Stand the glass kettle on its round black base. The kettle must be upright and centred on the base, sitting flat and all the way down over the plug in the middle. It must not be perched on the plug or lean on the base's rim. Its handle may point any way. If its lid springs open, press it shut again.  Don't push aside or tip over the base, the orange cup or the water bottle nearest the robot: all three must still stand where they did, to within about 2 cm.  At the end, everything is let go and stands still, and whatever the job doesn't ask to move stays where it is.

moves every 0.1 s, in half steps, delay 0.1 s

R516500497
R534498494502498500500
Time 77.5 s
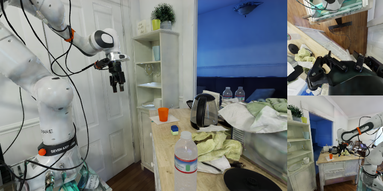C512 R463536444509598482443520580088e387442363

R563498489504496499500
R589496487506492499500
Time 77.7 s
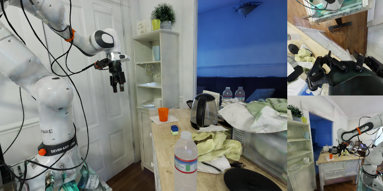C512 R464536444508598482443519580088e387441363

R593496486506492499500
R599494487506490499500
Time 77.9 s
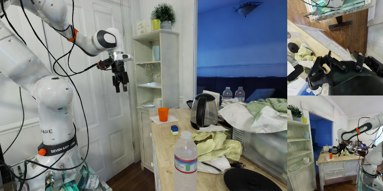C512 R469536442509598484442518580088e388441364

R604492490508488499500
R608490492508486499500
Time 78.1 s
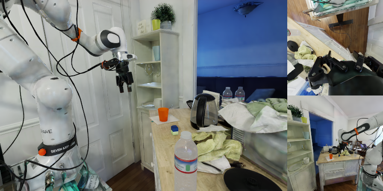C512 R475537441509599486441517579088e390440365

R612490491508484499500
R616492488508484499500
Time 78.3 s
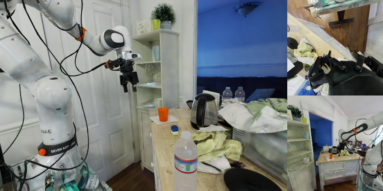C512 R482536440509599488439515578088e392439367

R616492488510484498500
R618494488510484498500
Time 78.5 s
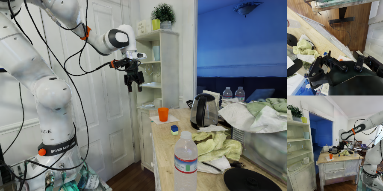C512 R489536439510599491436513576088e395438368

R618494488510484496500
R616494488510482496500
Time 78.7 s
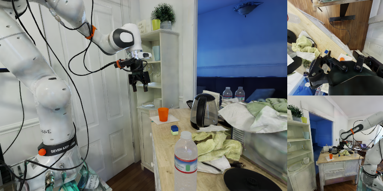C512 R496536438510599495434511574088e399437370

R618494488510482496500
R618496488510482496500
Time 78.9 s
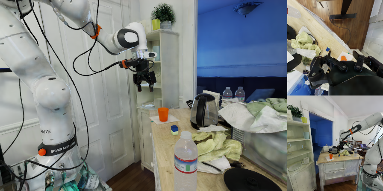C512 R504536436511599498431509572088e402437372

R616496490510484498500
R616496490512484498500
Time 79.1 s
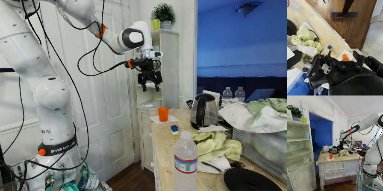C512 R511536435512599500429508569088e406436373

R616498492512484500500
R616498492512484500500
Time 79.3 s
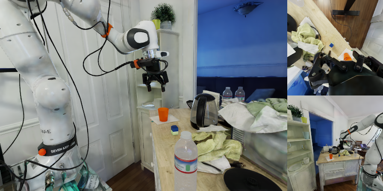C512 R518536434512599503426507567088e410436375

R618498492512484498500
R621498494512484498500
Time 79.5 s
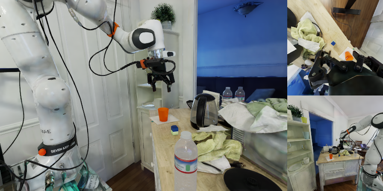C512 R525536432511599506424505565088e415436377

R620500492512486498500
R620500492512486498500
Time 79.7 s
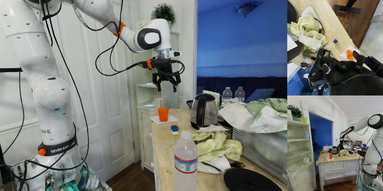C512 R532537431511599509422503562088e420436380

R622500491510488496500
R622500491510488496500
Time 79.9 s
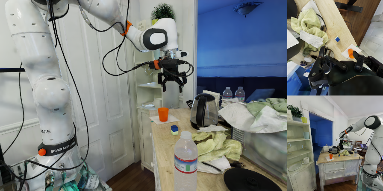C512 R539537430511599512420501560088e425437383

R620500490508490497500
R612500491506492497500
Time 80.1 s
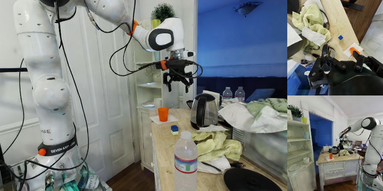C512 R546537429511598515419500558088e430438385

R600500491504492497500
R584500494502494500500
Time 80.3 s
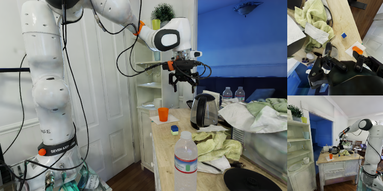C512 R553538428512598516418501557088e435439388

R564496497502494502500
R552494497
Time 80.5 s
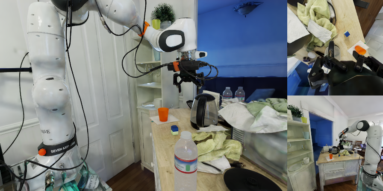C512 R558539427513598516418501557088e439441390

R544492497
R540492497
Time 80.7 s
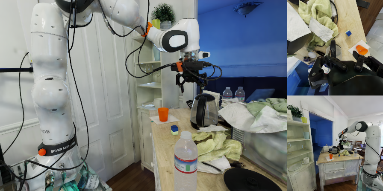C512 R561539427512598516417501556088e441442392

R536492496
R534492496
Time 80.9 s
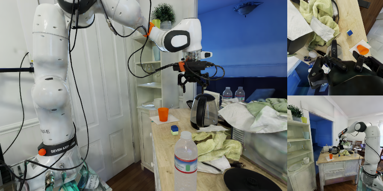C512 R564539427512598516417501556088e443443392

R532492497
R532492497
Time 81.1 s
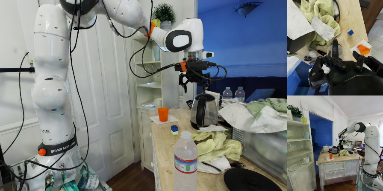C512 R565539427512598516417501556088e444443393

R526490498
R520490499
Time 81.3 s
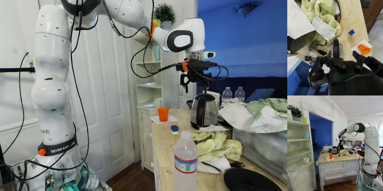C512 R567539427512598516417501556088e445444393

R514490500
R512490500
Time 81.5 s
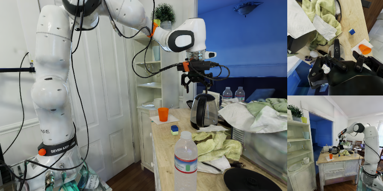C512 R568539426512598516417501556088e446444394

R510490498
R510492498
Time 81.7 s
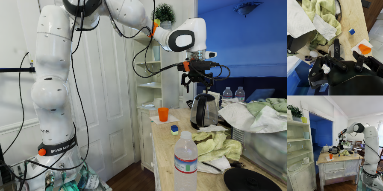C512 R568539427512598517417500556088e447445394

R506494499
R504498499
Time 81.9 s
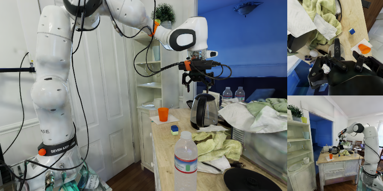C512 R569538426511598517417500555088e447445394

hold
hold
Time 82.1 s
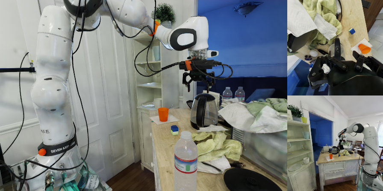C512 R569538426511598518416500555088e447445394

hold
hold
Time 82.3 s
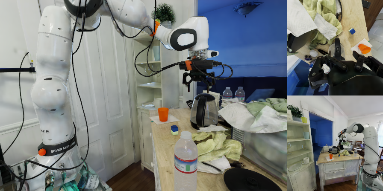C512 R569538426511598517416500555088e448445394

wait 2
R508508509
R519516517
R533532529
R548548541
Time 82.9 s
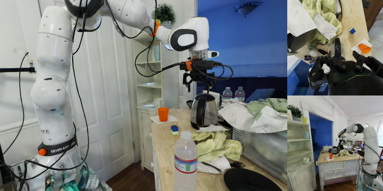C512 R570539427511598518416499555088e449446395

R551566548
R553574548
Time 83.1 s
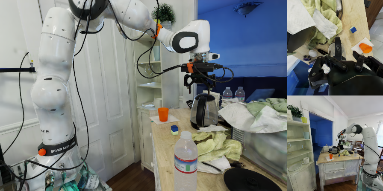C512 R572542430510598518416498555088e451448397

R545558535
R539552528
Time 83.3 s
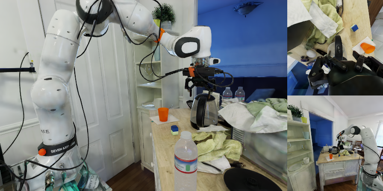C512 R574548433509598517416498555088e455451399

R534544523501500494500
R530538521501500494500
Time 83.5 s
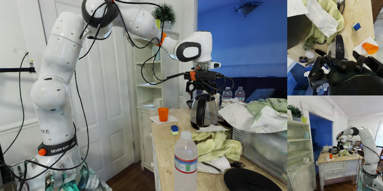C512 R576552435508598517416498554088e458453401

R528534520501500494500
R523522514501500494500
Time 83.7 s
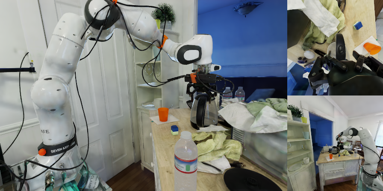C512 R577555436508598517416498554088e460455402

R523520514501500494500
R520516513501500494500
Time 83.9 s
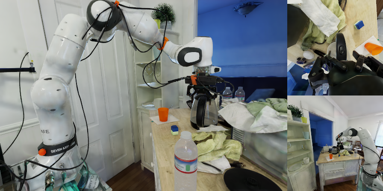C512 R577557436508598517416498554088e461456403

R520516513501500494500
R520518513501500494500
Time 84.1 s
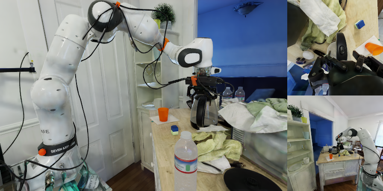C512 R578558437508598517416498554088e461456403

R520520513503500493500
R520520513503502493500
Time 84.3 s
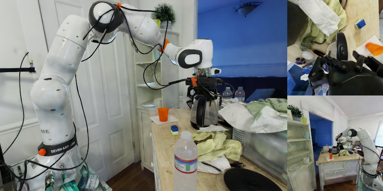C512 R578559438508598517416498554088e462457403

R518514511503502493500
R516508509501502494500
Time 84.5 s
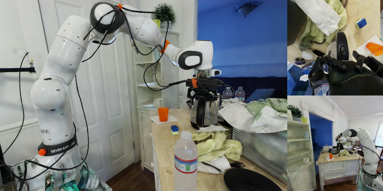C512 R579561438508598517416497554088e463458404

R515504507501500494500
R514500508501500494500
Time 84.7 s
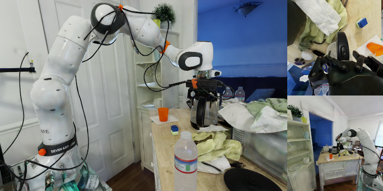C512 R579561438508598517416497554088e463458404

R513500506501500494500
R513500506501500494500
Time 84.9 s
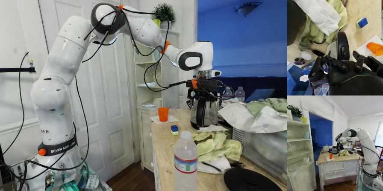C512 R579561438508598517416498554088e463458404

R511502504
R506502501
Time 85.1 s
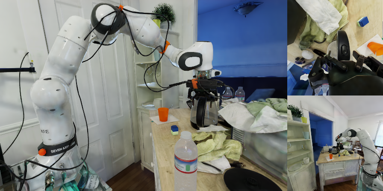C512 R580561439510598518416499554088e463458404

hold
hold
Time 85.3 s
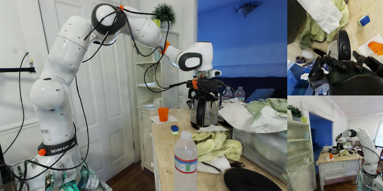C512 R581561439511598518416499554088e463459404

hold
hold
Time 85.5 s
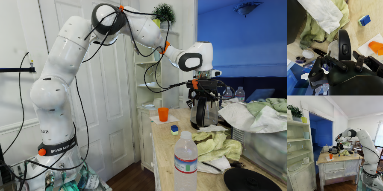C512 R581561439511598518416500554088e464459404

hold
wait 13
R498500500500502500460
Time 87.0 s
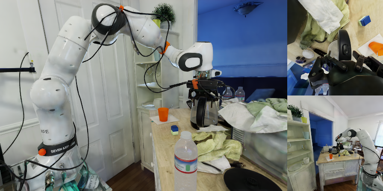C512 R581561439511598517416500554088e464459404

R498500500500502500460
R498500500500502500460
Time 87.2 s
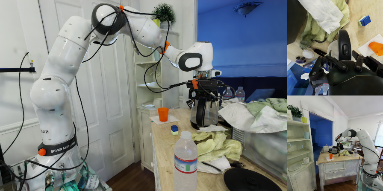C512 R581561439511598517416500554079e464459404

R498500500500502500460
R498498500500502500460
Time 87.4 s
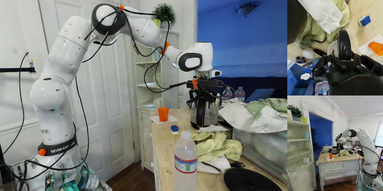C512 R581561439511598517416500554058e464459404

R498500500500502500460
R498502500500502500460
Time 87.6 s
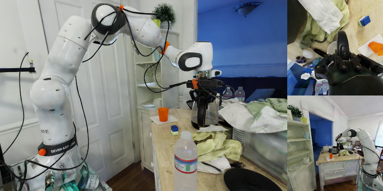C512 R581561439511598517416500554041e463458404

R498502500500502500461
R498502500500502500461
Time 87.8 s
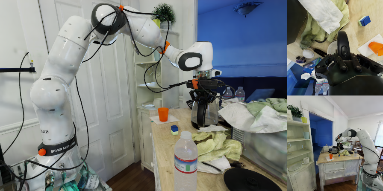C512 R581561439511598517416500554040e463458404

R498502500500502500461
hold
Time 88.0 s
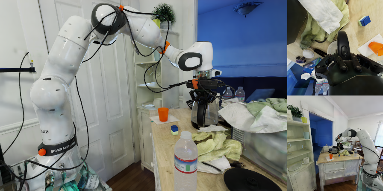C512 R581561439511598517416500554040e463458404

hold
hold
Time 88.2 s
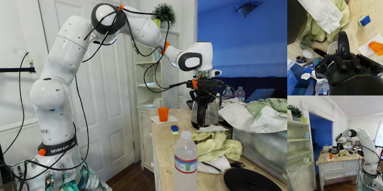C512 R581561439511598517416500554040e463458404

hold
R498498500
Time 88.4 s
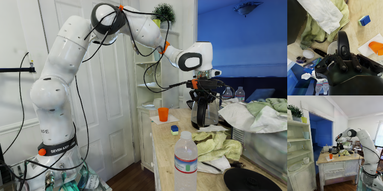C512 R581561439511598517416500555040e463458404

R498496500
R498480500
R498464500
R498420500
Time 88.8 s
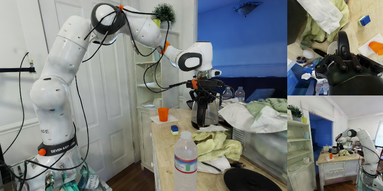C512 R581561439511598517416500555040e463458404

R498378500
R500332500
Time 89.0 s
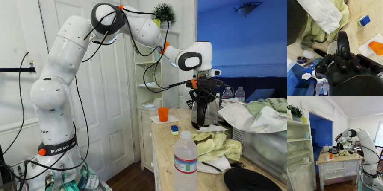C512 R580560439511598516416500555040e463458403

R505344503
R509322505
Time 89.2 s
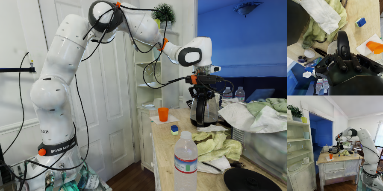C512 R579554439510598516416500555040e461456402

R510314500
R510348498
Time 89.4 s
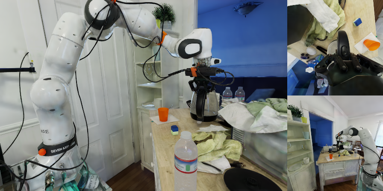C512 R579544439510598516416500555040e459454401

R511336496
R503336469
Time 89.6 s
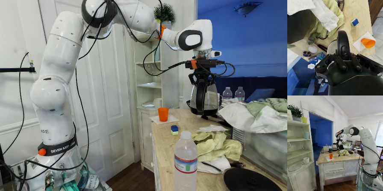C512 R579536439510598516416500555040e457452400

R496328444502496498490
R497358448
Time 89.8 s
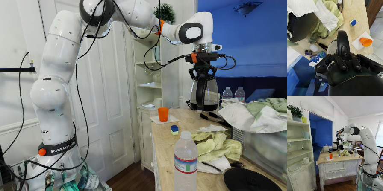C512 R579528437510598516416500555040e456451399

R491386435504496497490
R486414427504494497490
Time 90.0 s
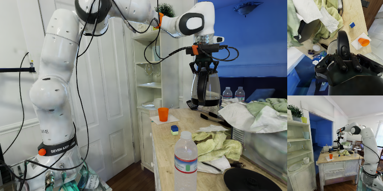C512 R578521432510598516417500556040e454449397

R480432416504492497490
R480444430504492497490
